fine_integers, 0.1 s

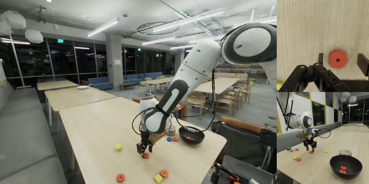R 535 139 27, -3 2 -100, 1 100 2, 60. Camera 168 558 547, 70 -68 -24, -70 -72 -1
53463,13884,2687,-184,-31126,-274,5993

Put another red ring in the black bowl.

54302,13694,1343,-325,-31324,24,6018
